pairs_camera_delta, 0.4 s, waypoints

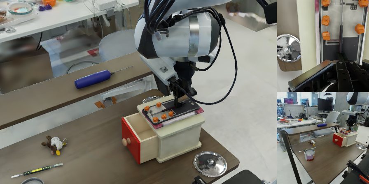R 119 34 932, 0 80 60, -46 -53 71, 3. Camera 732, 0 -80 -60

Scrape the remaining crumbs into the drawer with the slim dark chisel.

position x=-1 y=-25 z=-18 rotation rx=+0.0 ry=-1.0 rz=-0.8 grip=-3
